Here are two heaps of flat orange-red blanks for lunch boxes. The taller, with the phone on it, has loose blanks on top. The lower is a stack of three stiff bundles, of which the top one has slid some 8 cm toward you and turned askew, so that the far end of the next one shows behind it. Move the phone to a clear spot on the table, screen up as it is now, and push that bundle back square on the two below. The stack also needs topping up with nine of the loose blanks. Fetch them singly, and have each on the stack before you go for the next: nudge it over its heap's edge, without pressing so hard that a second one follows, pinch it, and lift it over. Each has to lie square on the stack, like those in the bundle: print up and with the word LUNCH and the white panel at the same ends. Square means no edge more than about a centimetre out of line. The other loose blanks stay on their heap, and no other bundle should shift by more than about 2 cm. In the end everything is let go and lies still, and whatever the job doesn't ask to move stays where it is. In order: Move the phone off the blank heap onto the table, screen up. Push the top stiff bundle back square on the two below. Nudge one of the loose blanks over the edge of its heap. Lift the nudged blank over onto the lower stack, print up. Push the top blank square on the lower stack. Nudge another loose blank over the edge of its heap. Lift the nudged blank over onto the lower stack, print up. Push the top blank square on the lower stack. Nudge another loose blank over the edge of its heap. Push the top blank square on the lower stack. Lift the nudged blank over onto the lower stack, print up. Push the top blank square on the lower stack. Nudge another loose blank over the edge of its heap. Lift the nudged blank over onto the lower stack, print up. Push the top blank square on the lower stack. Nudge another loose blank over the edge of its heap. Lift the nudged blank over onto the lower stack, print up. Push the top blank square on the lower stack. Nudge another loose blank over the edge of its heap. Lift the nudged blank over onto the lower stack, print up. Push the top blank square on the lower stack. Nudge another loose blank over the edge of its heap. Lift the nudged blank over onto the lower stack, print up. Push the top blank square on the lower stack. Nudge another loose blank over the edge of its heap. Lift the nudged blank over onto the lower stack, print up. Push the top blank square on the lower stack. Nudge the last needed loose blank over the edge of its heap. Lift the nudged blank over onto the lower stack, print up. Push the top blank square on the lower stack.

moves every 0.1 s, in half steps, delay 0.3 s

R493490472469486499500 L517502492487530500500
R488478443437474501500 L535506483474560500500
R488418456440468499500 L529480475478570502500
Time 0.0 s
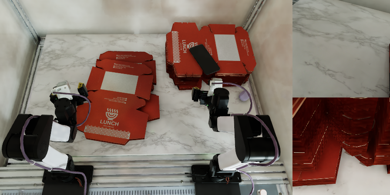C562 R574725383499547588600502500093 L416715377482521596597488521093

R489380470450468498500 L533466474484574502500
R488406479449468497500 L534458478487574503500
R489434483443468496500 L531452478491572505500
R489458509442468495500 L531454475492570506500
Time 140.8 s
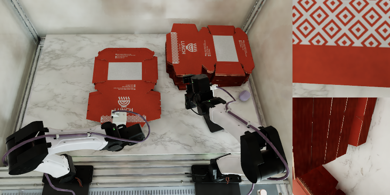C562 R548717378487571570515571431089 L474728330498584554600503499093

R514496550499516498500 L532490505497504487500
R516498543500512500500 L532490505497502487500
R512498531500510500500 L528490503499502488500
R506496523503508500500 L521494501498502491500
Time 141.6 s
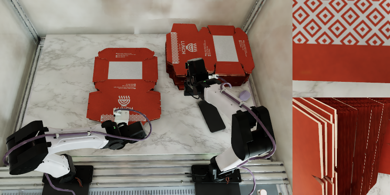C562 R551715390499575566503566425092 L477727331503585553600499497093

R500496516503506500500
R501496512
R501496507
R498496504
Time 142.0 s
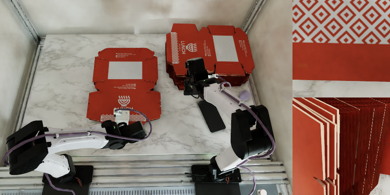C562 R551715391499575566503566425092 L478727331503585552600498497093

R498496504
R497498502
R497498502
hold
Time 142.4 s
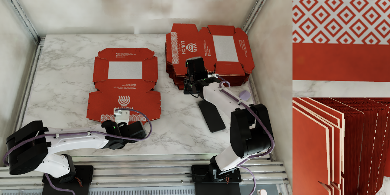C562 R552715392501575567501567425092 L478727331503585552600498497093

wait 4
R496500514504498502500 L503498508
R493500526505498503500 L507494515502498499500
R493504533505498503500 L506496521
R494506535 L504500518
R500520516501498502500 L501504514
R504534499497498500500 L501504512
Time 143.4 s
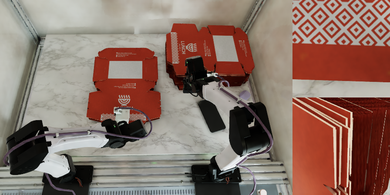C562 R551716394501574568501568426092 L478726332504585553600497498093

R504526482498498501500 L503502508
R501522469498498501500 L505502503
R501522453 L504504499499500498500
R498514446499498498500 L502504499499498498500
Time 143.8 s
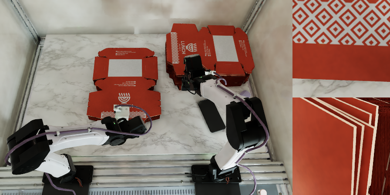C562 R550717398500572569500569428092 L478726335503585553600498499093

R500500442 L494502479503496500500
R500500436 L483500460505496503500
R504500433 L475492443514492504500
R506502434497500500500 L463484437522490505500
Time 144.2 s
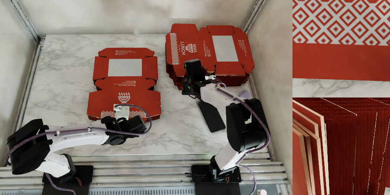C562 R551721394501573568501568427092 L478726335502585553600498499093

R507508431493500498500 L456470435534486504500
R510514429490500497500 L456460435544484504500
R508480445496500498500 L473468430539492505500
R503446465504500499500 L486476427535498506500
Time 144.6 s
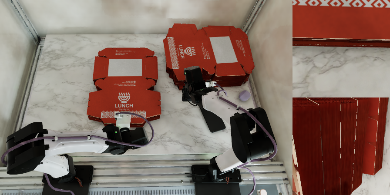C562 R550720386500573569502569427092 L480724326505582558600496497093

R496432485528498503500 L488484459525496506500
R490434500547496508500 L483486488519492505500
R484446505558494513500 L473486511515490503500
R479454506560494514500 L474488513513494507500
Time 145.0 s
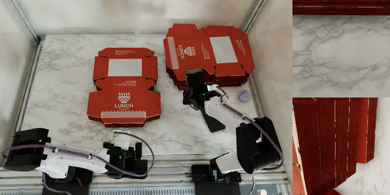C562 R550716381499571571501571429092 L481721312507573568600496493093

R474456513562492514500 L477492510511496507500
R474450515566490516500 L477492510509498508500
R477452513566490516488 L481494508509498508500
R476456509565488518488 L487498506505500506500
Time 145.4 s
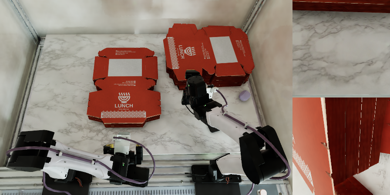C562 R548711382494553584498584447092 L481720311507570571600495496093

R475458504559486517479 L490500503
R474456503558486518485 L494502502
R476484499540486512479 L494504499
R479514496524488504486 L496504498
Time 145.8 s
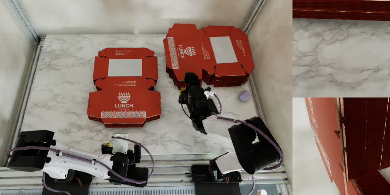C562 R545711384489530595493595469077 L479719312504568574600497497093

R483508491513488500493 L496504498
R486494488510488500500 L497504500
R488480484510490500500 L497504500
R488486484507490499500
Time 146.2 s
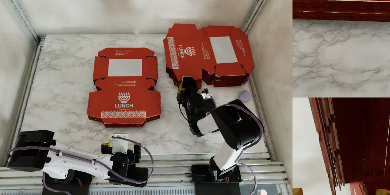C562 R543714386487517598489598481053 L479718312504567574600498497093

R489494483506490498500
R489496483503490498500
R492498486503492498500
R494498492502494499500
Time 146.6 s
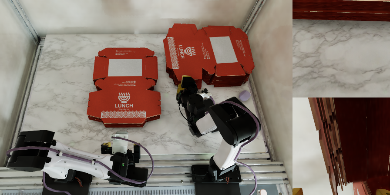C562 R543713387486514598488598485053 L478719312503567574600498497093

R496494495
R498496497
hold
hold
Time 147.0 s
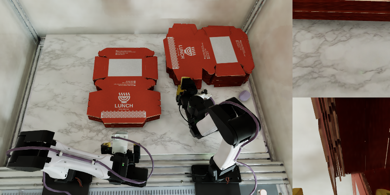C562 R542713385482513598490598485053 L478719312503567574600498497093

R501496502
R501496502
R501496502
R501496502
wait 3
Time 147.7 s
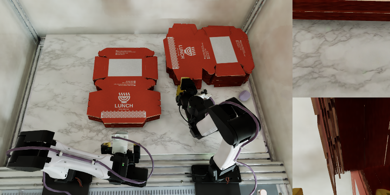C562 R541713385482513597490598485053 L478719312503567574600499497093

hold
R506490513505506493500
R508478527510512487500
R506478531512512483495
R506482533514514482495
R505494529508512481495
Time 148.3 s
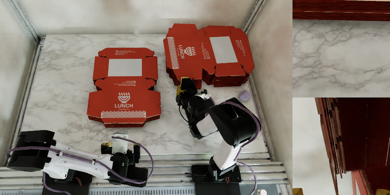C562 R542713385482512598491599486053 L478719312503567574600499497093

R504506528505512481500
R503508523503510488467
R501508517502508493468
R503504510505506496470
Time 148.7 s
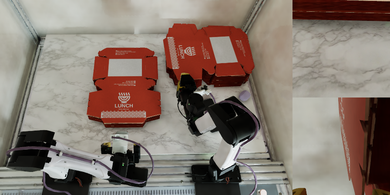C562 R542708389486506599498600493047 L478719312503567574600499497093

R503496508509506498485
R505490506509504498500
R504484505509504498500
R497466505509500498500
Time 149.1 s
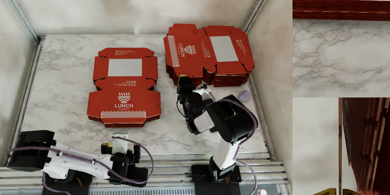C562 R542708390488505599500600495002 L478719312503567574600498497093

R491448505509496498500
R480454478506476498500
R471474454499456496500
R463502427491444492500
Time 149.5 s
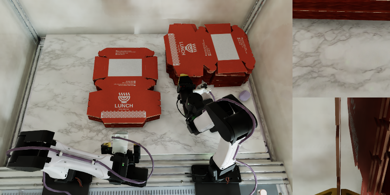C562 R542705390488501599500600499001 L478719312503568574600498497093

R462520413487442490500
R456516412491440492500
R453512415495438494500
R454516422497438492500
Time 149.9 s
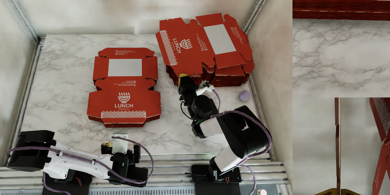C562 R538696382470496595499600504001 L478719312503568574600498497093

R455516426498438494500
R457518429498438494500
R460518430498438494500
R461514434501438494500
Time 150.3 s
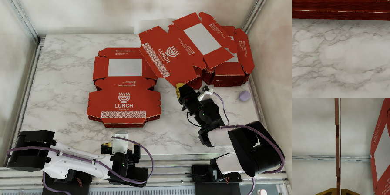C562 R532696369444496583499600504001 L478719312503568574600498497093

R460510440502438496500
R463508450505438496500
R465506462506440498500
R469506471506442498500
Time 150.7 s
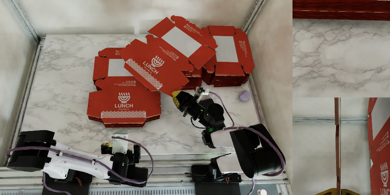C562 R527698360423499564500600502001 L478719312503568574600498497093

R471506472509442498500
R468514459506440498500
R466522448502440496500
R466522440499440496500
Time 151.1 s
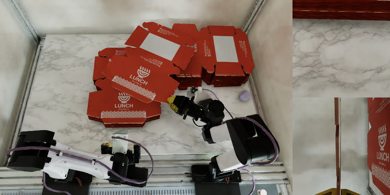C562 R522700354408500540500600501001 L478719312503568574600498497093

R466522440499442496500
R471530454503452495500
R478542466505462493500
R488572479494478492500
